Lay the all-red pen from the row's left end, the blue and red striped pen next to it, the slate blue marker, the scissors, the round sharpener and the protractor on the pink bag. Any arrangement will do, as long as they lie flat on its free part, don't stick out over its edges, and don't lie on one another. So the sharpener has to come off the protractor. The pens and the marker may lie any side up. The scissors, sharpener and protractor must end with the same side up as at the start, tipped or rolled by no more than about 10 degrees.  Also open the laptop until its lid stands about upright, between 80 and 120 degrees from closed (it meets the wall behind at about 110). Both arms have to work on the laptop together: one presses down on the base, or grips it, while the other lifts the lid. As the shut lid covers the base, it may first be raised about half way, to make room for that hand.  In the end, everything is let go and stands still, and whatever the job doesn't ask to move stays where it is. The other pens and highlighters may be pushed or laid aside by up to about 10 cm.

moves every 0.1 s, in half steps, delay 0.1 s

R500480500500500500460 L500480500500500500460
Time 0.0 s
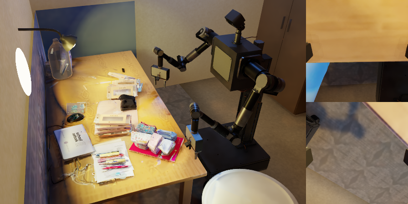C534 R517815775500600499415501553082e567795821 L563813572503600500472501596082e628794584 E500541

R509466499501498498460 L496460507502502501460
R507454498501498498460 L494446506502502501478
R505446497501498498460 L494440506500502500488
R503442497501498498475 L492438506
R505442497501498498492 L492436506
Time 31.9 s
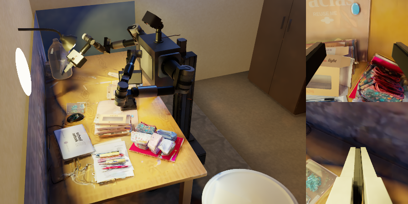C534 R337756730436557449432489573000e401764840 L465764667500600501600500510058e462700580 E509552

hold
hold
L491502495502498501500e504500493
L475506480502490501500e514504473
L453512458503478499500e524508452
L433520434505468499500e542514427
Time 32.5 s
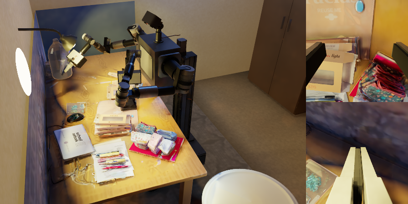C534 R337756730436557449432489573000e401764840 L462765665500600502599500514058e465700575 E509552

L418528404507458500500e556518410
L412536375506450501500e574522397
L415546346504446500500e588526396
L425556317504440498500e605528395
L442566293504438498500e619528399
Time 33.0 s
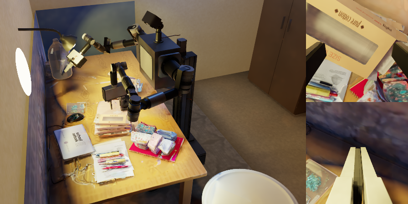C534 R337756730436557449433489573000e401764840 L439775633498600507583498555058e483705551 E509552

L468572278501440498500e629528409
L498578266499440497500e636528421
L529580265498440496500e640526434
L557580276496444495500e636524448
L576574299494452494500e628520462
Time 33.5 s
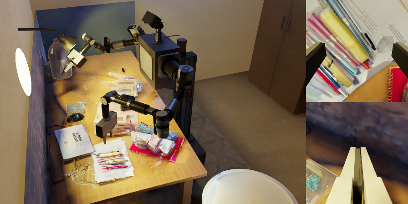C534 R337756730436557449433489573000e401764840 L436794574497600505541497591058e516712530 E509552

L585566327494460494500e610516475
L581554362495466497500e593510486
L569540401497474498500e571508491
L544522442499486497500e542504497
L518508478e514502499
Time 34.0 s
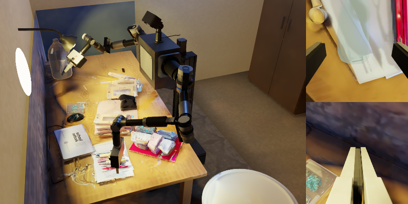C534 R337756730436557449432489573000e401764840 L455809535499600500510500600058e541715524 E509552

L502502497
hold
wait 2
L496520502499502502500e495506501
L489560510500504500500e477518503
L493570512499504497500e473520502
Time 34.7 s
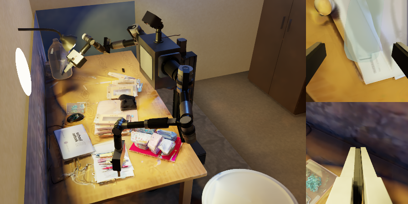C534 R337756729436557449432489573000e401764840 L455813534499600500509500600058e542716524 E509552

L498536508e485510502
L501508503
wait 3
L500502500
L500504500501500503500
hold
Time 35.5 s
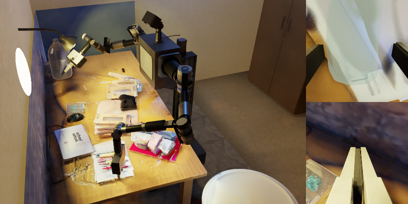C534 R337756729436557449432489573000e401764840 L455820536500600500512500599058e539718524 E509552

L498502499
L501504498
L500504500
L500504500
L500506500
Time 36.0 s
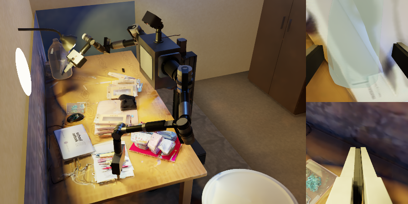C534 R337756729436557449432489573000e401764840 L454821536499600500511500599058e539719524 E509552

L500504500
L500500500
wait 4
L500500500
L500500500500500500460
L500500500500500500460
L500500500500500500460
L502500501500500500460
L500500500500500500460
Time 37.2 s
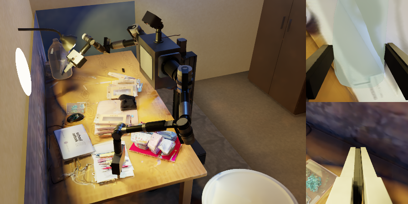C534 R337756729436557449432489573000e401764840 L454821536499600500511500599042e539719524 E509552

L500488500
L500476500
L497446501
L497420501
L496404500
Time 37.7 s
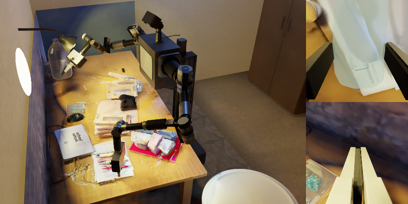C534 R337756729436557449432489573000e401764840 L455813536500600500511500599042e540716524 E509552

L497394498
L492398509
L488404521
L484416535
L481426547
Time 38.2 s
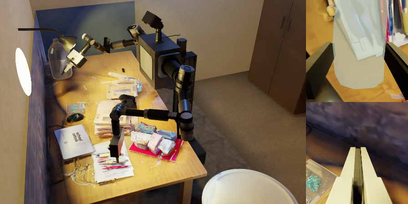C534 R337756729436557449432489573000e401764840 L454788538500600500511500599042e542710524 E509552

L490460529
L494488506
hold
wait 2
L492500509500504500490e490498501
L473496537500514500490e465494504
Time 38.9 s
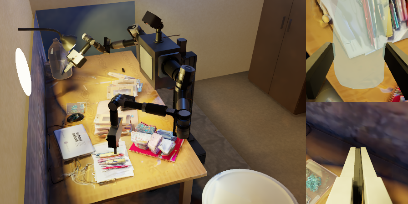C534 R337756729436557449432489573000e401764840 L452780544499600500512500599042e537706525 E509552

L449492577497526501490e431490510
L432492616496538502490e400486522
L427492652497548501490e376484535
L432492683496556500490e357484551
L444496709497562501490e348486569
